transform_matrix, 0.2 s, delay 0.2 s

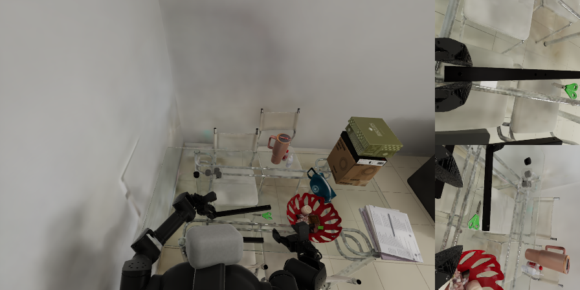R 379 -341 222, 79 21 -58, 26 -96 0, 92. L 521 17 27, 12 -56 -82, -98 -22 0, 25. Camera -119 -22 1303, 70 3 -71, 6 -100 1
right matrix: 0.555 0.262 0.790 0.379 0.153 -0.965 0.213 -0.341 0.818 0.002 -0.575 0.222; gripper: 0.092
left matrix: 0.182 -0.976 0.121 0.521 -0.800 -0.218 -0.559 0.017 0.572 0.005 -0.821 0.027; gripper: 0.025

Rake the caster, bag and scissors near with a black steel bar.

left matrix: 0.338 -0.912 0.235 0.494 -0.743 -0.411 -0.529 0.071 0.578 0.004 -0.816 0.034; gripper: 0.000
